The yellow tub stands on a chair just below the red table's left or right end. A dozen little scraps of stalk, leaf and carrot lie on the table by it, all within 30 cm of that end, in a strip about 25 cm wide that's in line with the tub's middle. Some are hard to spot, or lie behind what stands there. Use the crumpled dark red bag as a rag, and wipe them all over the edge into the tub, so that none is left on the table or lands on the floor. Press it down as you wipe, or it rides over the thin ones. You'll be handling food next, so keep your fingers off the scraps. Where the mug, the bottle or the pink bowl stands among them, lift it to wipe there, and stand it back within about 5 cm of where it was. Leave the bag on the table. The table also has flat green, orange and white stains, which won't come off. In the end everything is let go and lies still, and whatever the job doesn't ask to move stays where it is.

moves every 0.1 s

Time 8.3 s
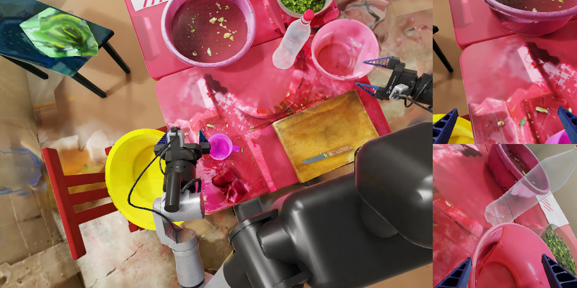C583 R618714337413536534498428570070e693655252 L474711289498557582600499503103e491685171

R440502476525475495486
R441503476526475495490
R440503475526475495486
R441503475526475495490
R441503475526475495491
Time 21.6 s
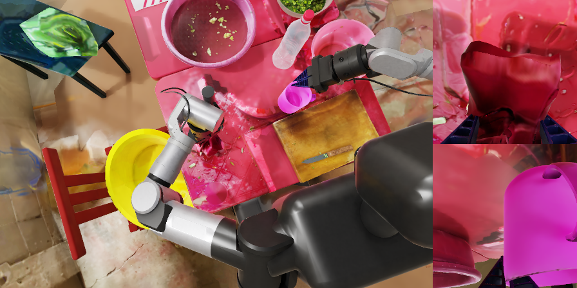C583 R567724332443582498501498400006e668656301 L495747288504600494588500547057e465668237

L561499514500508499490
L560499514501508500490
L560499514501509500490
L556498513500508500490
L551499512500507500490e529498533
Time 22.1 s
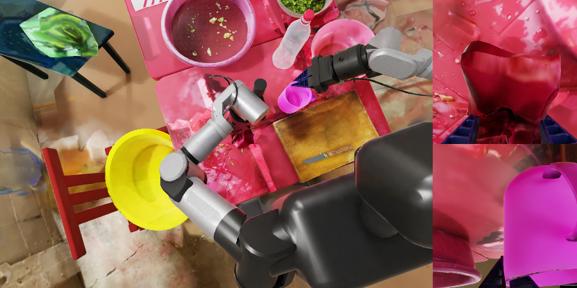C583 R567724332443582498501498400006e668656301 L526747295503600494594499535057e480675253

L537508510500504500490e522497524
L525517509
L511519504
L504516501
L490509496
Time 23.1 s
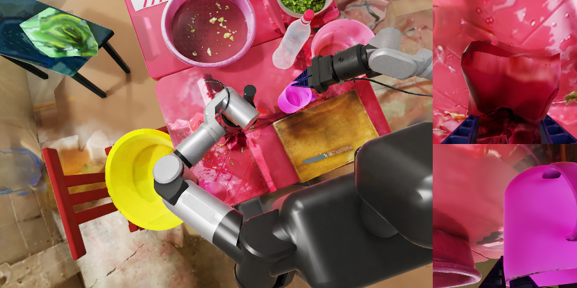C583 R567724332443582498501498400006e668656301 L515754292504600495595498532057e473671249

L452503478
L452503478
L452503478
L452503479
L452503479e486492470
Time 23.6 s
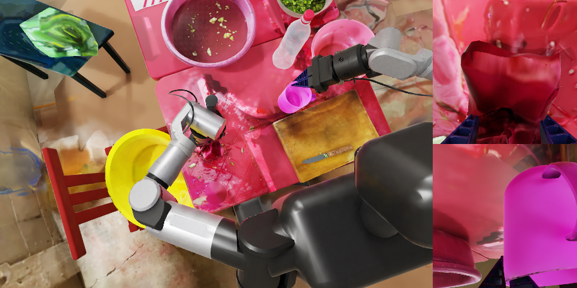C583 R567724332443582498501498400006e668656301 L491754283504600495595498532057e462664234

L451503479e488492471
L451503479
L451504479
L451504479
L450503478
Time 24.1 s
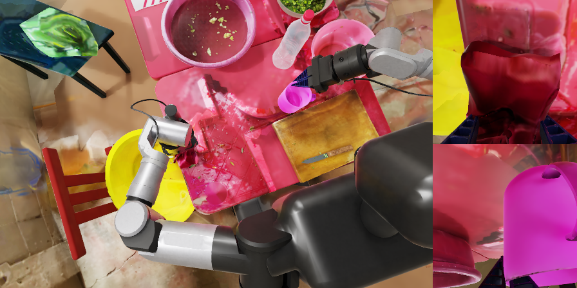C583 R567724332443582498501498400006e668656301 L469754276504600495595498531057e457658223

L462497481
L475490486
L499482499
L512477507
L540486511
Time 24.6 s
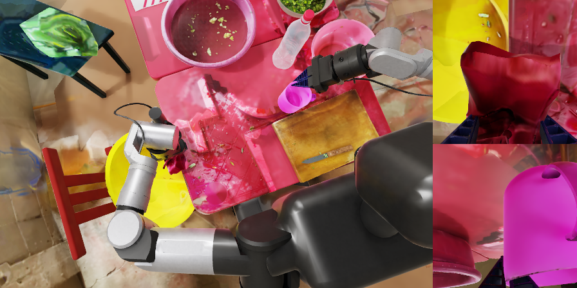C583 R567724332443582498501498400006e668656301 L462748272502600493594500534057e455654220

L555495512
L566500510500502498490e508524514
L564499510e511527517
L564499511
L563498511
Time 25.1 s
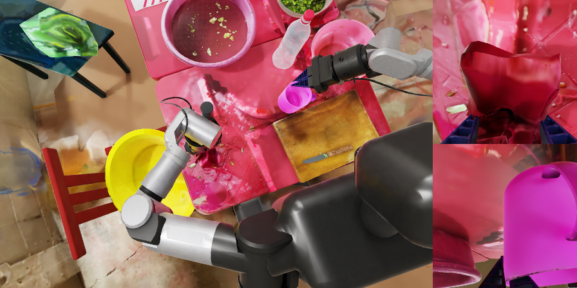C583 R567724332443582498501498400006e668656301 L493747277503600493594500535057e461664229

L562499509
L562499510
L562499509
L562499510
L557499509
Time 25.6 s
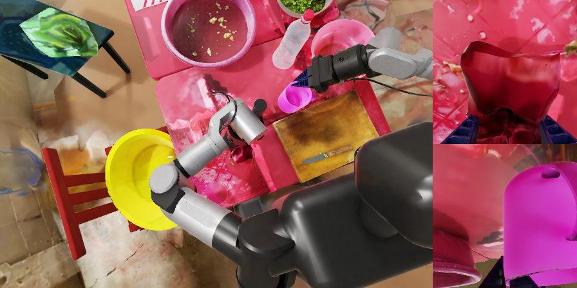C583 R567724332443582498501498400006e668656301 L525747281503600493594499534057e474675245

L552499508e529504534
L538508507e523499527
L526517508
L510519504
L503516501
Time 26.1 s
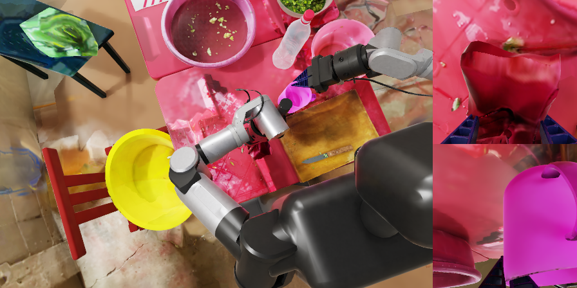C583 R567724332443582498501498400006e668656301 L539753284503600494594499533057e484677255

L499510499
L502503499e499497502
L502502499e499496503
L502502499
L502502499
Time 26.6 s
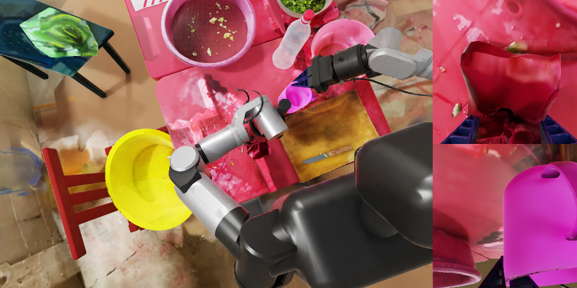C583 R567724332443582498501498400006e668656301 L538755285503600494594499533057e483676255

L502501499
L502501499
L502502499
L492502495
L483501492
L466502486
L455503481
L450503479
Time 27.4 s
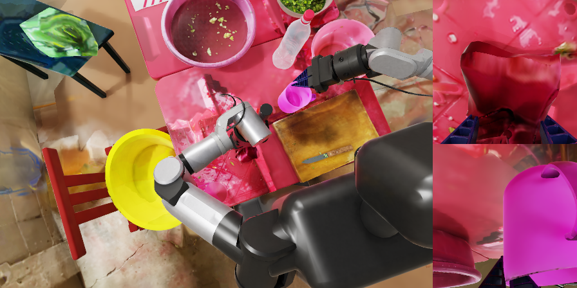C583 R567724332443582498501498400006e668656301 L525754280504600495595497533057e473672246

L451502479
L451502479
L452503479
L452503479
L451503478
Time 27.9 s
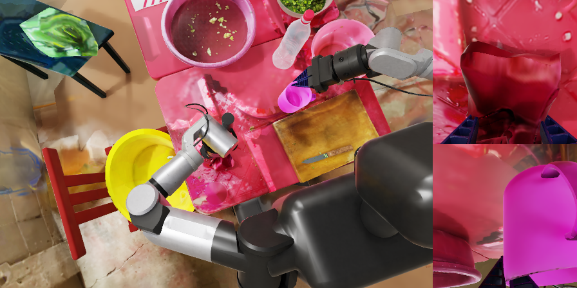C583 R567724332443582498501498400006e668656301 L500754272505600495595497532057e460663230

L450502478e486484466
L450502479e489484468
L451503479
L449503478
L449502478
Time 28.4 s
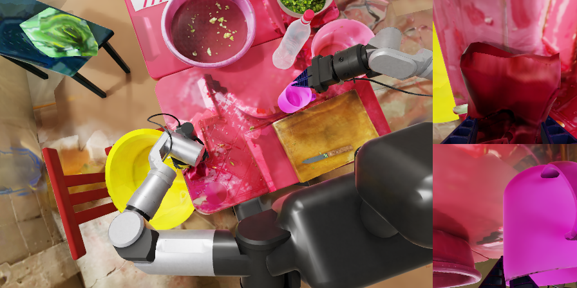C583 R567724332443582498501498400006e668656301 L476754263505600495595497532057e455653216

L449502478
L462496484
L473489488
L497482499
L512478507
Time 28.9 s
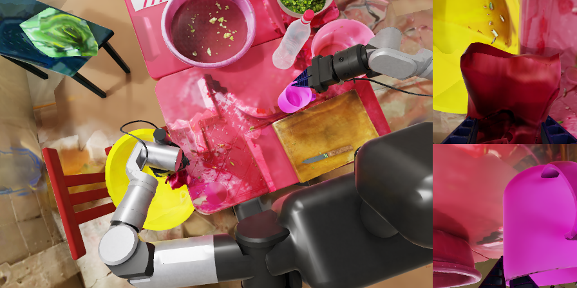C583 R567724332443582498501498400006e668656301 L463750257503600493594500534057e454645211

L540486510
L555495511
L565499510501503498490e504530514
L562499509e507535517
L563499510
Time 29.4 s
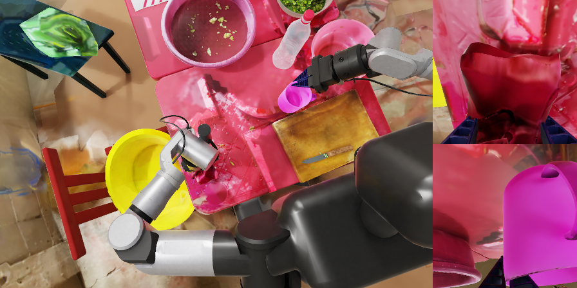C583 R567724332443582498501498400006e668656301 L490747262503600493594500534057e456655218

L562499510
L561499509
L561499509
L561499510
L561499509
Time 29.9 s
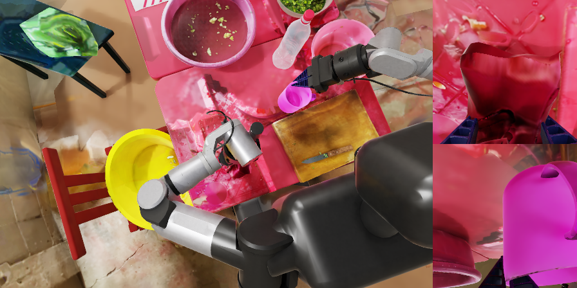C583 R567724332443582498501498400006e668656301 L522748267503600494594499533057e467672236

L557499508
L551499508
L537508508e525504531
L526517508e518499523
L510519504
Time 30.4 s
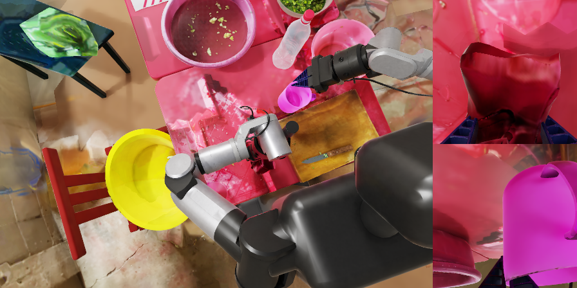C583 R567724332443582498501498400006e668656301 L542752271504600494595499533057e480678250

L503517500
L490509496
L482502492e484489493
L467501487e473483483
L457501483
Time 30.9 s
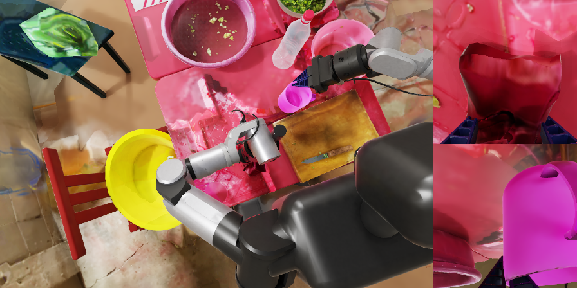C583 R567724332443582498501498400006e668656301 L532755268504600495595498532057e473674245

L455500481
L454500481
L455500481
L455500482
L455500482e483478463
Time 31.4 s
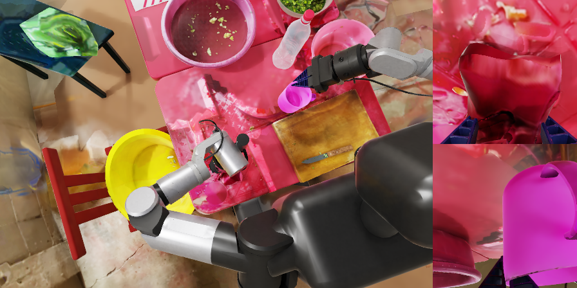C583 R567724332443582498501498400006e668656301 L508755259504600494595498532057e459662227

L454501482e486477464
L455501482
L453501482
L450501481
L500500500
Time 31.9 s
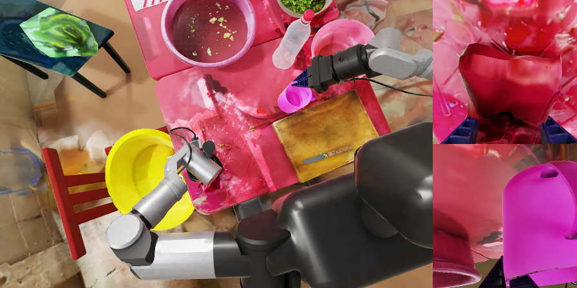C583 R567724332443582498501498400006e668656301 L492755253507600495595495529057e454651214

L500500500500500500490
L517498505504506492490
L487499495
L503499501
L503499501
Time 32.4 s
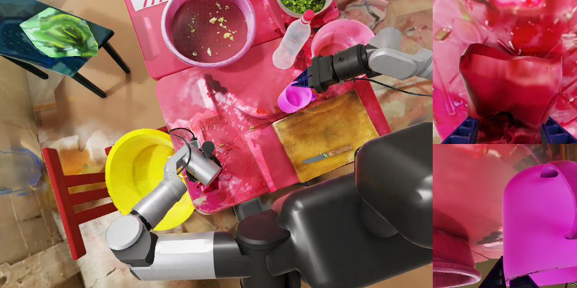C583 R567724332443582498501498400006e668656301 L491755253506600495595496530057e454650214

L503499501
L502499501
hold
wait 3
L503494501499499501490
L505487503499498503490
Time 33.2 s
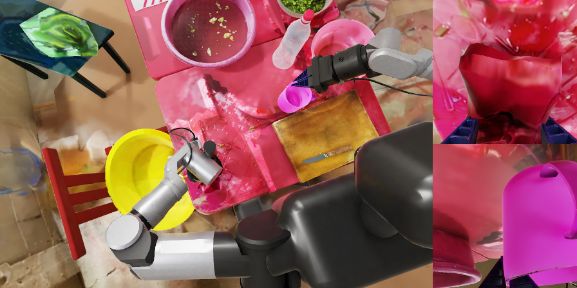C583 R567724332443582498501498400006e668656301 L492753253505600494595497532057e454651215

L516484508
L526483510
L534492513
L537501514
L529509510
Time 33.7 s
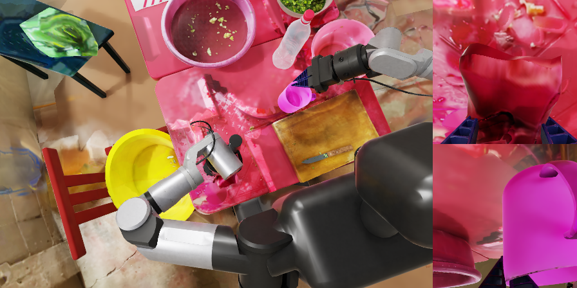C583 R567724332443582498501498400006e668656301 L506749258504600495595498532057e457658224

L519514506
L507516502e508519504
L501514500e505514499
L497508499
L498502500
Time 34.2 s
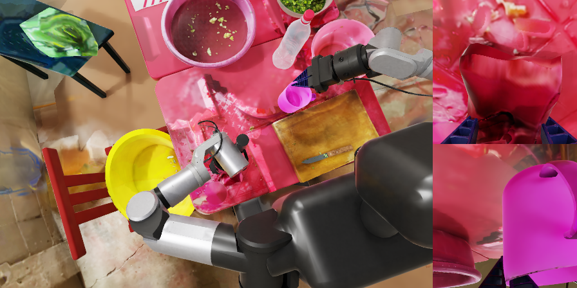C583 R567724332443582498501498400006e668656301 L511755260504600495595498532057e460665226

hold
hold
L488501497499499501490
L476502494499499502490
L464502491
L460501489
